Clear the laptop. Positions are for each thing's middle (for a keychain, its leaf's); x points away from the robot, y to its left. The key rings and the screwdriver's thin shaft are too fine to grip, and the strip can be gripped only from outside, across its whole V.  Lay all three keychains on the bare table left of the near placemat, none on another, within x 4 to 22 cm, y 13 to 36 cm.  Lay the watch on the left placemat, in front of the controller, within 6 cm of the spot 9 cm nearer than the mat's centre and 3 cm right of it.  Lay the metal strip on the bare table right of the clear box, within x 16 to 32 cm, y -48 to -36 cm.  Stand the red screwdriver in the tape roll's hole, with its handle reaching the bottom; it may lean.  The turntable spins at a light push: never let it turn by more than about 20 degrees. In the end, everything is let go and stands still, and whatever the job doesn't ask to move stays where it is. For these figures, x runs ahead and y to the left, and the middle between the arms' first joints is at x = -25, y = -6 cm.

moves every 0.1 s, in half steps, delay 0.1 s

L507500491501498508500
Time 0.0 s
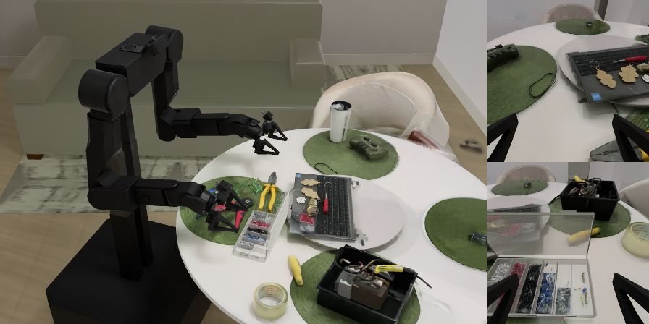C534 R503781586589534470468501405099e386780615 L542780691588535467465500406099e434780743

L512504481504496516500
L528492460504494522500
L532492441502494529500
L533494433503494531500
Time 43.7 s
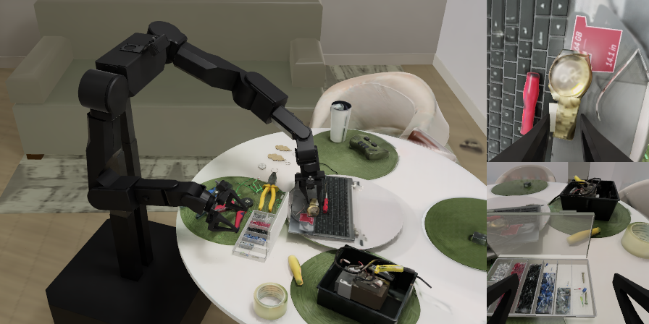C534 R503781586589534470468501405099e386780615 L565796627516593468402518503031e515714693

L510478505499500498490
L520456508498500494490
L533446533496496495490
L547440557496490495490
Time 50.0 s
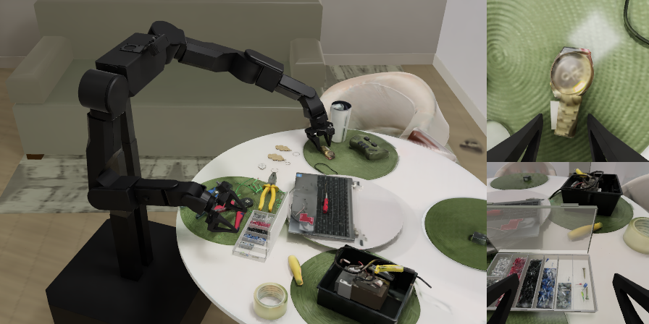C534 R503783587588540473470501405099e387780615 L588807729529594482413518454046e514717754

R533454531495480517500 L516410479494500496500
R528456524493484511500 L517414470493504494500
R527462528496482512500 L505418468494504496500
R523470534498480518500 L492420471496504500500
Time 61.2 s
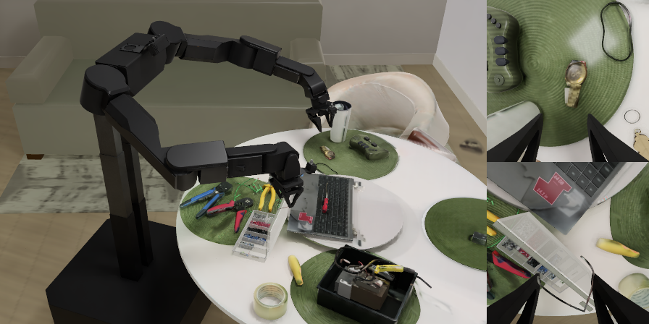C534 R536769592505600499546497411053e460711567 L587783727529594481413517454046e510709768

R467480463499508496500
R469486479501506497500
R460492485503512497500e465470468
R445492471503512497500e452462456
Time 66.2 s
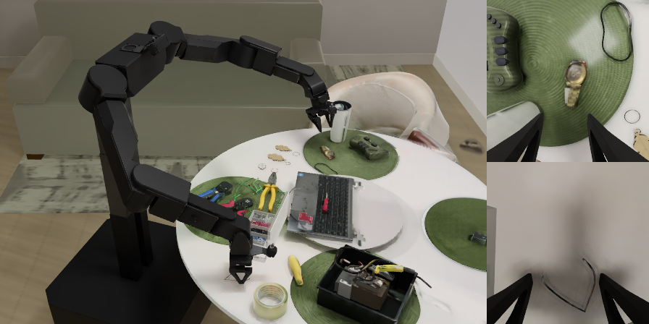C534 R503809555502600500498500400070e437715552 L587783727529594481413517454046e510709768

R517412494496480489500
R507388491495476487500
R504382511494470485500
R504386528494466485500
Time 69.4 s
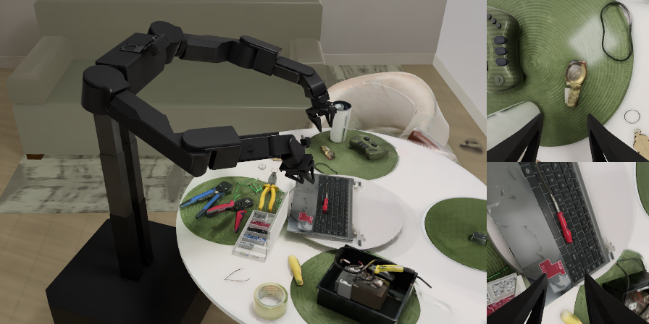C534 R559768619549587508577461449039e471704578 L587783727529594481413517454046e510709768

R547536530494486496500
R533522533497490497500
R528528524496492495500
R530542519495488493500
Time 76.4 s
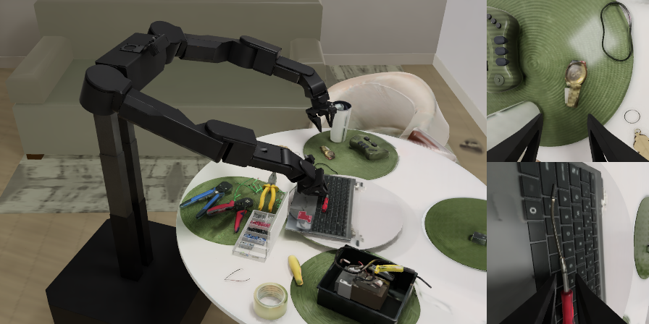C534 R577795638565574517575439474020e484717614 L587783727529594481413517454046e510709768

R502512493
R500514504
R498514507501498502480
R498510505501500502480
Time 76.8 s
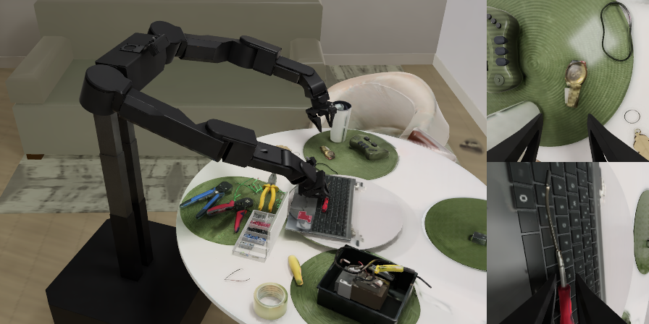C534 R578796635566573515574439472017e484717616 L587783727529594481413517454046e510709768

R496508501498500501488
R495508504499500503488
R493508505499500503488
R495508504
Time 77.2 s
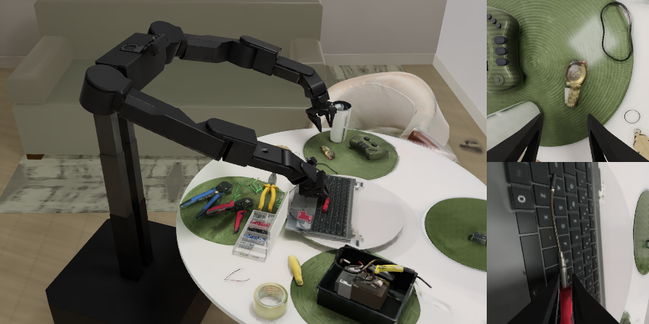C534 R579796635566573515574439472013e484717617 L587783727529594481413517454046e510709768

R495508504
R494508507
R495508504
R495506504
R494506502
R495506504
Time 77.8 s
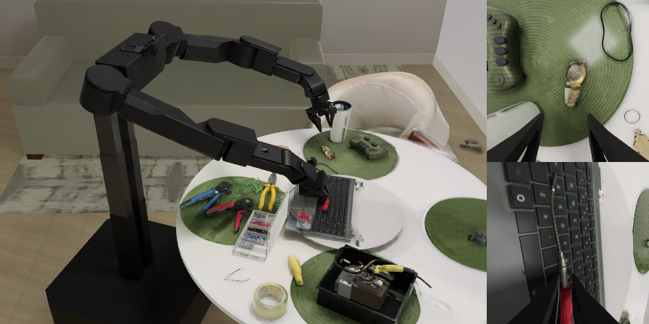C534 R579796635566573514574438473013e484717617 L587783727529594481413517454046e510709768

R496506508
R496506508
R508474497499500498490
R517442494499500496490
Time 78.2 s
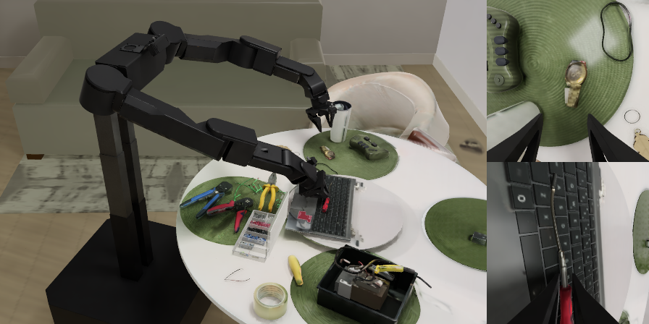C534 R579796636566574514574438473013e484717617 L587783727529594481413517454046e510709768

R518442498502498495490
R525448493503500490490
R523460494502502493490
R516470496
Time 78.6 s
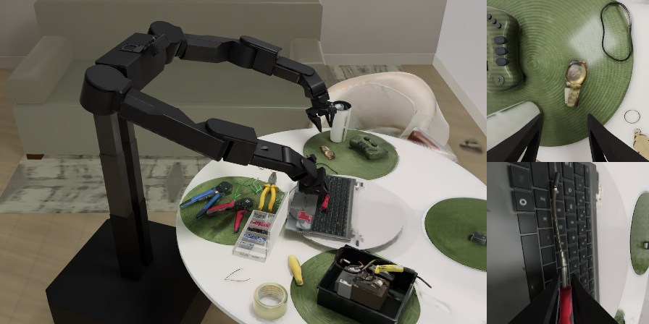C534 R578793636565574514575439475012e484715614 L587783727529594481413517454046e510709768

R519468495502502493490
R519468495502502493490
R515474494
R509482497
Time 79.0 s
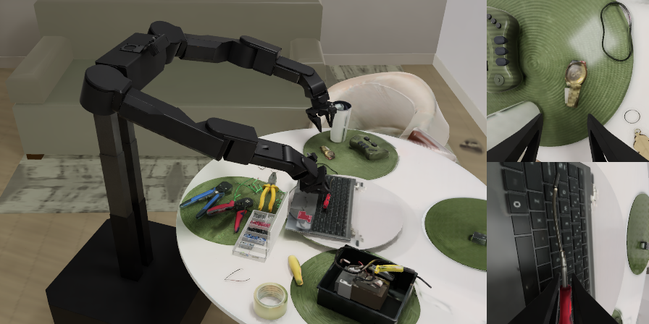C534 R579791636567573514574438475012e484714613 L587783727529594481413517454046e510709768

R503494497
hold
hold
hold
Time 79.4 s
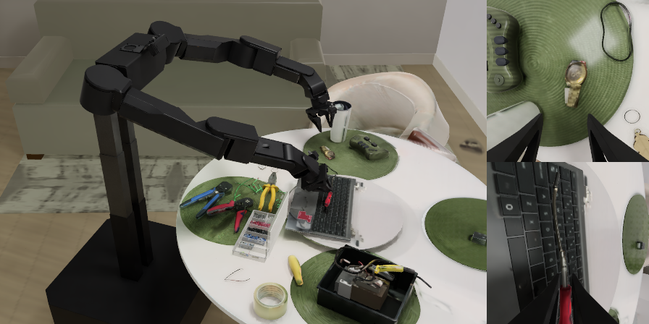C534 R580789636567573515573437474012e484713612 L587783727529594481413517454046e510709768

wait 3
R497484491504506499490
R495468481508512497490
R479440454513514495490
R466422438517520494490
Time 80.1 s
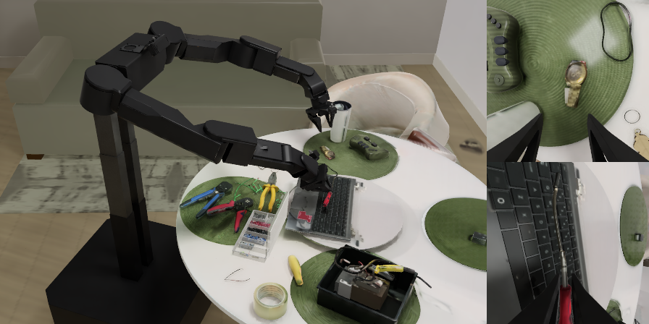C534 R579786631569572511571438466012e482713604 L587783727529594481413517454046e510709768

R455414431521522492490
R453418441523522494490
R456440463521516494490
R463458469517512494490e447518438
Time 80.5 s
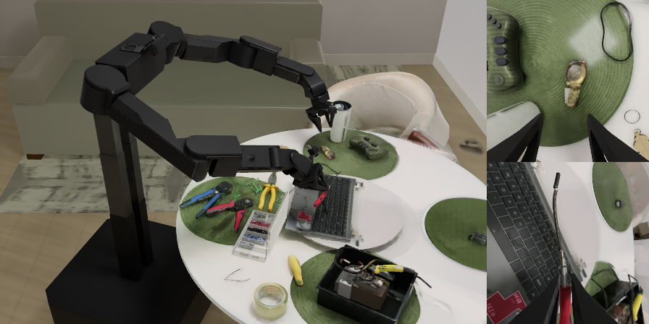C534 R572770613573568505559441445012e471711580 L587783727529594481413517454046e510709768

R463476463516514496490e449524448
R473494478512510498490
R472504465511510500490
R471500455513514500490
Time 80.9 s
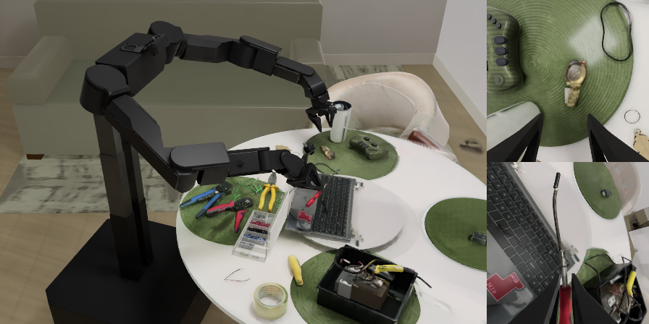C534 R566764604576565504550445434012e461713569 L587783727529594481413517454046e510709768

R464500443514518497490
R472506453508514499490
R472510459509512501490
R472504459513514500490
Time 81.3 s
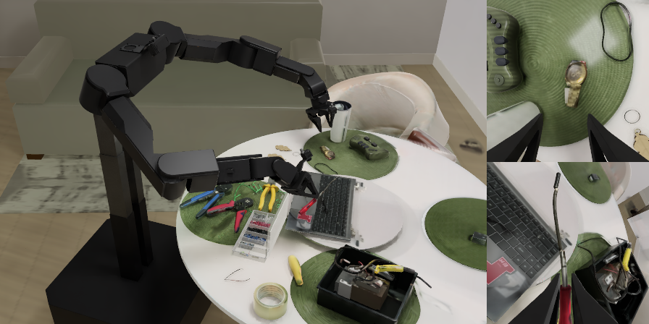C534 R561763592577563499541449424012e454715563 L587783727529594481413517454046e510709768

R466504449514516497490
R473508450508512499490
R474510452509512501490
R474504452514516497490e461522482
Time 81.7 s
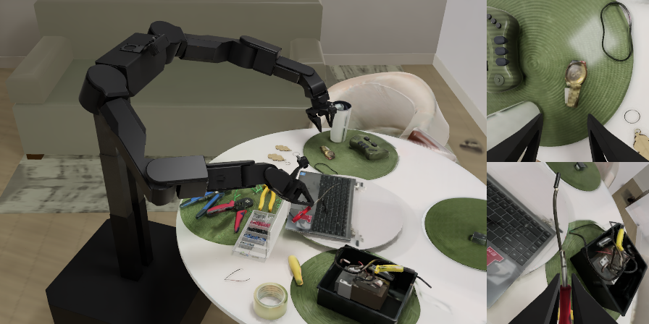C534 R556762582578562496532455416012e447717558 L587783727529594481413517454046e510709768

R467504446514516497490e454526481
R470512453509512501490
R473510450509514501490
R476502451512516498490
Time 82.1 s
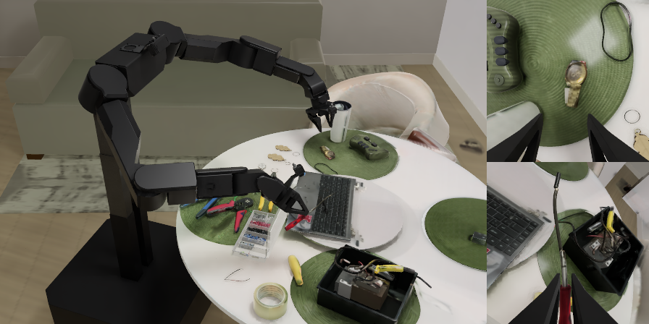C534 R551762571579561493522462410012e439719555 L587783727529594481413517454046e510709768

R469506443514518497490
R472512453508514499490
R470514453508514499490
R467514457513516500490
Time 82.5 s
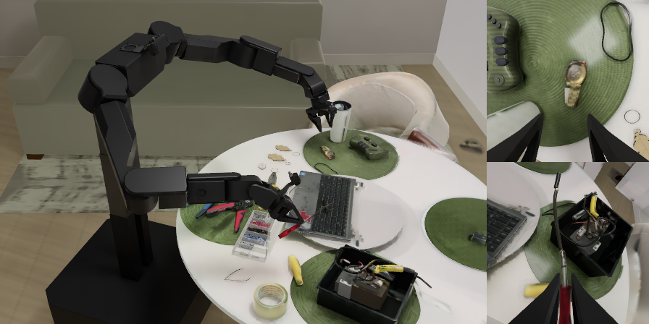C534 R547761561579560488510469405012e433720552 L587783727529594481413517454046e510709768

R459518447515518499490
R466516455508512499490
R463522458508512499490
R460524461512516498490
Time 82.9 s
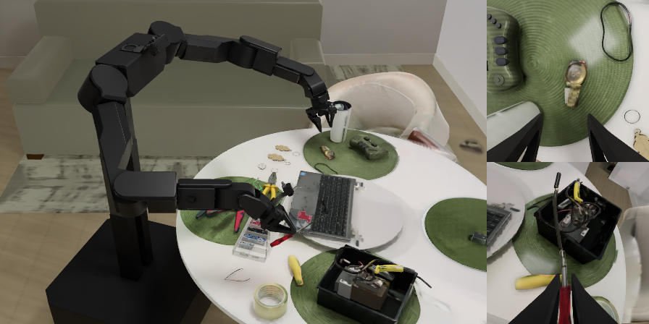C534 R541763551579560485499477403012e427721549 L587783727529594481413517454046e510709768

R450534450513520500490
R461528463509512501490e465520498
R464524466509512501490e468522499
R460524459512516498490
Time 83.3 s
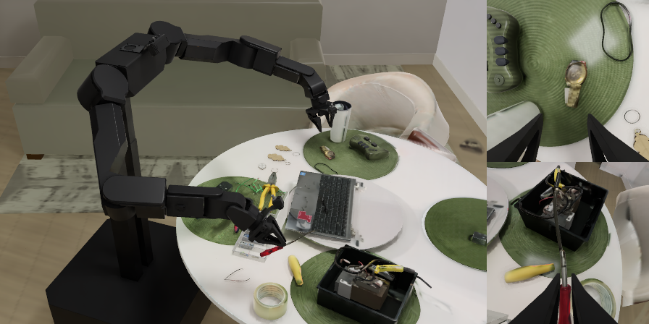C534 R533766542578560481487485402012e419723548 L587783727529594481413517454046e510709768

R452534456513518500490
R458530460507514502490
R468522471506510500490
R475520477508510499490
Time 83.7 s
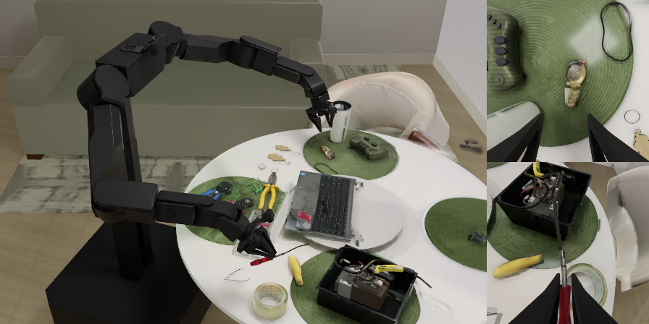C534 R526770535576560477477493403012e413725547 L587783727529594481413517454046e510709768

R471524472507510502490
R474522475505508502490
R479518478504508500490
R480518480503508501490
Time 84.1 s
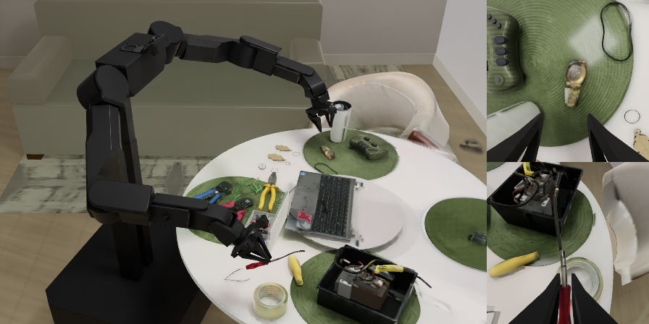C534 R522771531576560476472497404012e411726547 L587783727529594481413517454046e510709768

R480522482503506503490
R481520483503506503490
R482518481503506501490
R481518483503506501490
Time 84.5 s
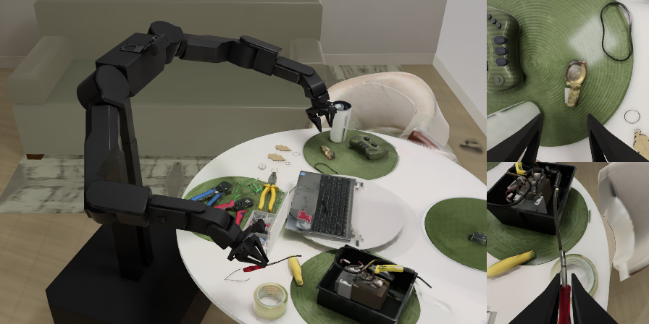C534 R520772529576560475469500405012e409726547 L587783727529594481413517454046e510709768

R484518485501506504490
R490516491
R493514494
R493512494
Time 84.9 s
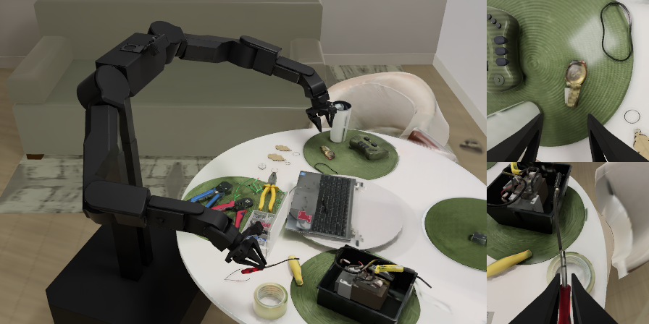C534 R519773528575561474467500406012e408726547 L587783727529594481413517454046e510709768

R494512496
R494512496
R494512496
R495508498
R498504501
hold
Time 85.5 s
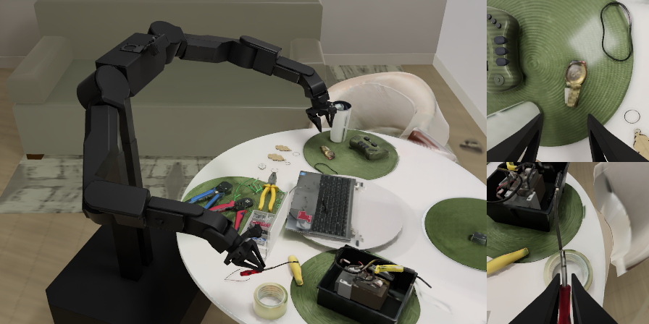C534 R518775527574561473466500406012e408726547 L587783727529594481413517454046e510709768

hold
R513500495497498492490
R526498490494498485490
R537502478492502477490
R551504481489500470490
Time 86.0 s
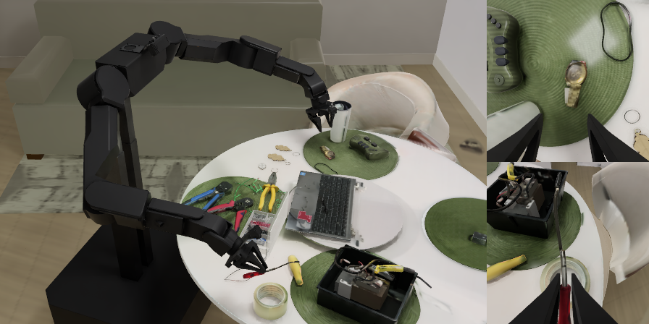C534 R521774524579554472466500406012e409728548 L587783727529594481413517454046e510709768

R547522483490502472490
R539540477491504476490
R522554484494502485490
R509558488496502495490
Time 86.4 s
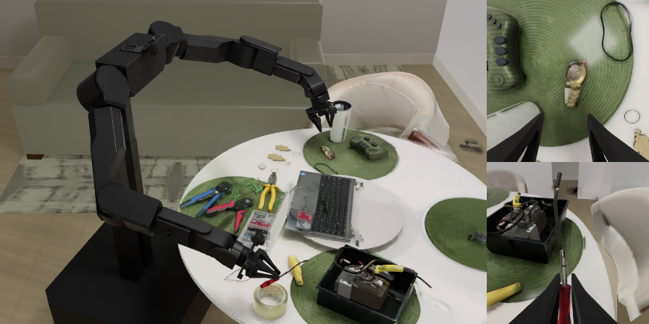C534 R529778522589534469467501406012e415733552 L587783727529594481413517454046e510709768

R504546492
R501542497497502499490
R506534504
R506530511
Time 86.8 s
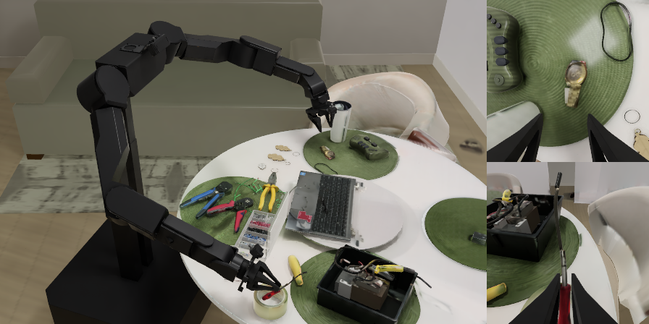C534 R529785519589530466464501407012e419737555 L587783727529594481413517454046e510709768

R505522509
R505520507
R507520508
R508516510
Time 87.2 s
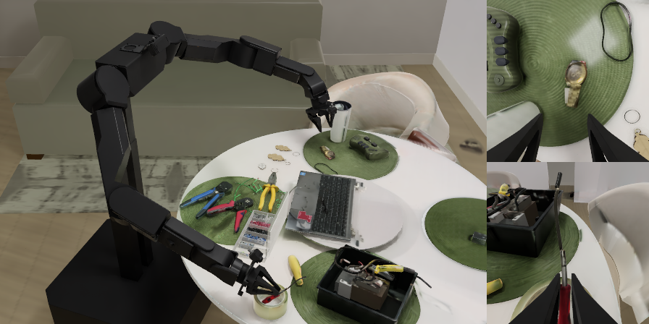C534 R529790519589530466464502407012e421738556 L587783727529594481413517454046e510709768

R509510512
R510508509
R510508509
R510506509
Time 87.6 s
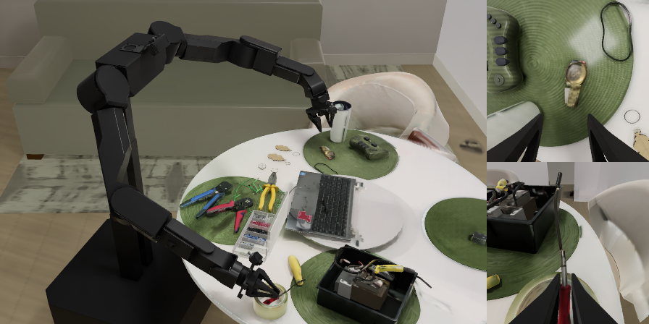C534 R529792519589530466464502407012e422739557 L587783727529594481413517454046e510709768

R510504511
R510504511
R509504512
R509504512
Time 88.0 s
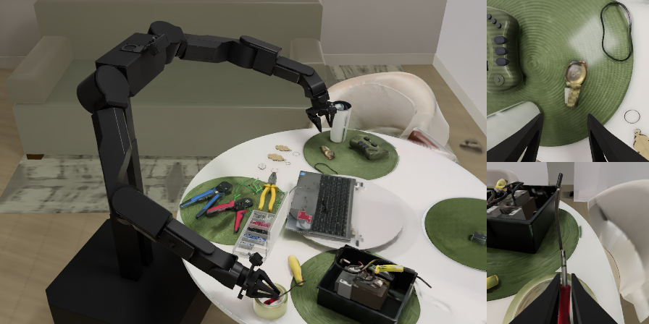C534 R529792519589530466464502407011e423739557 L587783727529594481413517454046e510709768

R509504514
R508502510
R505502509
R501502504
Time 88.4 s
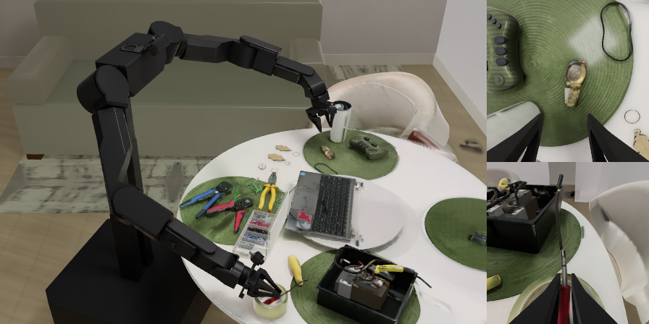C534 R530792520589530467465501406011e423739557 L587783727529594481413517454046e510709768

hold
hold
R500502500499498498524
R501502502499498498524
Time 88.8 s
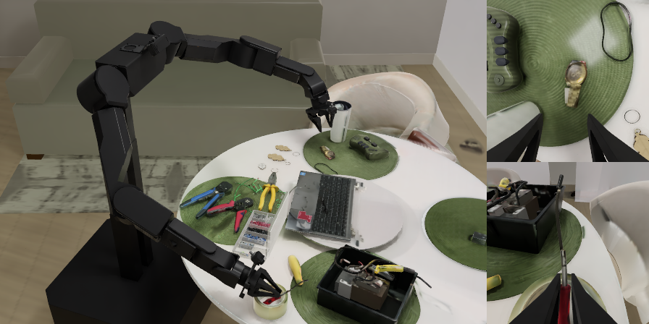C534 R530792520590530467466501406013e423739557 L587783727529594481413517454046e510709768

R499502496500502500519
R499494496
R499492498
R499494498
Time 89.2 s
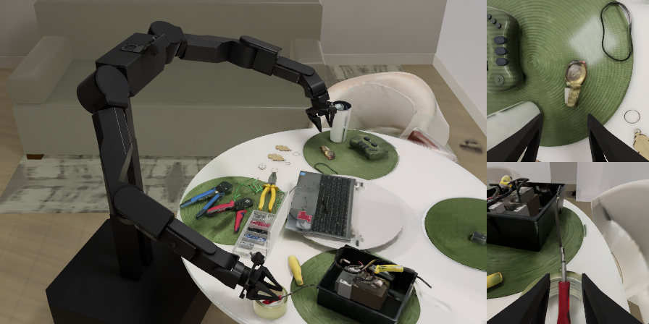C534 R530793521590531468466501406033e422739557 L587783727529594481413517454046e510709768

R502494499
R476466509501500502500
R447438517501500504500
R426420529505496509500
R424424530509496520500
R435420549512492521500
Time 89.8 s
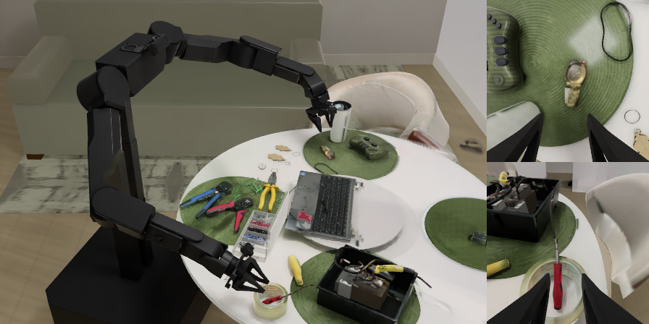C534 R518786522585541466463499407033e408735552 L587783727529594481413517454046e510709768

R436422553510492522500
R462450535506494511500
R490478519e480496499
R501502508e498512505
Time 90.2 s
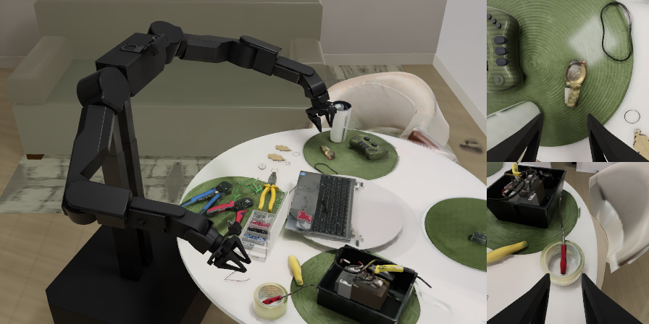C534 R507773528580553471466499406033e396725546 L587783727529594481413517454046e510709768

R499510509
R500504504
R501502504
R501502504
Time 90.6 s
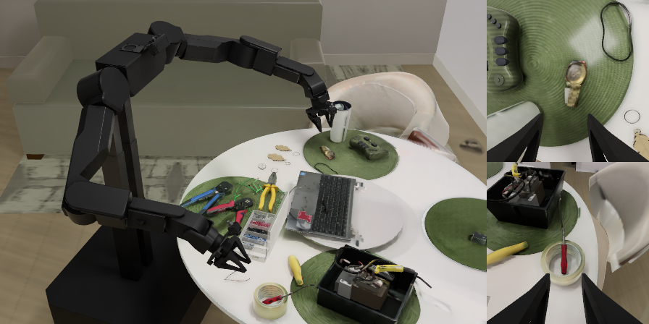C534 R507774528580553471466500406033e395726547 L587783727529594481413517454046e510709768

hold
hold
hold
hold
hold
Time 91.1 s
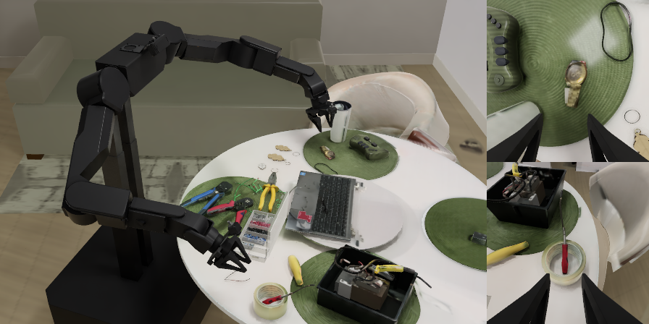C534 R507774528580553471466500406033e396727547 L587783727529594481413517454046e510709768

hold
hold
hold
hold
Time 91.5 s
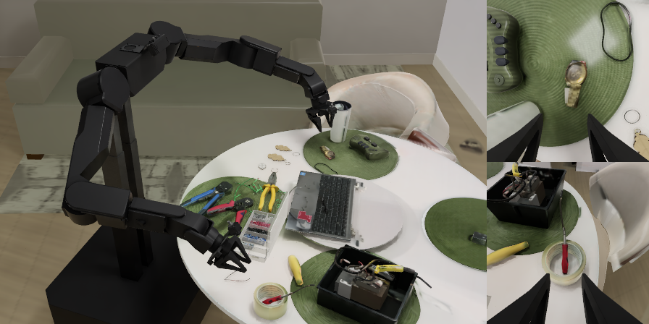C534 R507774528580553471466500406033e396727547 L587783727529594481413517454046e510709768

hold
hold
hold
hold
